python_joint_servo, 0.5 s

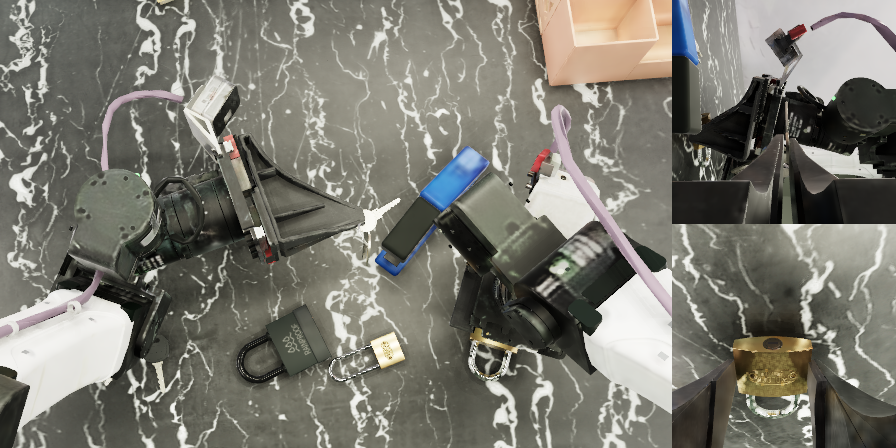R joints 34 93 55 -47 11 56, 227 -161 27, 19 -12 -97, -39 -92 4, 47. L joints -26 116 45 68 49 -90, 321 -18 135, 27 -96 -3, 2 -2 100, 1. Camera 160 10 750, 24 -3 -97, -10 -100 1
right.servo_j([0.594, 1.627, 0.964, -0.818, 0.197, 0.973])
right.gripper.move(0.047)
left.servo_j([-0.451, 2.018, 0.790, 1.185, 0.857, -1.567])
left.gripper.move(0.001)

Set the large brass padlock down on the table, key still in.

right.servo_j([0.579, 1.629, 1.239, -1.069, 0.138, 0.610])
right.gripper.move(0.000)
left.gripper.move(0.000)
